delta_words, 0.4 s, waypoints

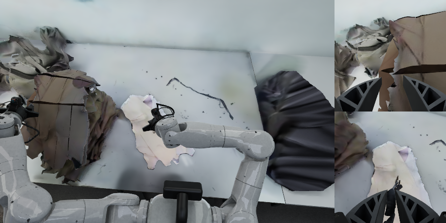R -56 837 516, -30 70 65, 90 -1 43, 12. L -649 749 548, -27 50 82, 93 35 9, 39. Camera 1141, 1 82 57, 100 -1 0

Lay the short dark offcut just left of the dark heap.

R right 197 down 55 away 81 tipaway 2 cw 26 tipright 1 close 12 L right 0 open 1
